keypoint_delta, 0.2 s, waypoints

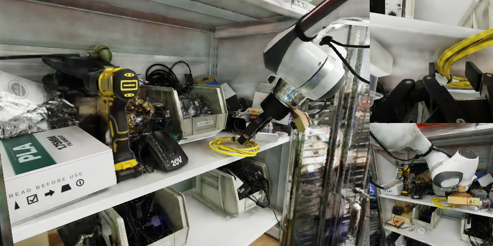R 188 198 728, -51 79 33, -56 -1 -83, 44. Camera 536, 0 20 98, 100 -2 0

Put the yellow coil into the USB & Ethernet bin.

R498502502499499499503500507
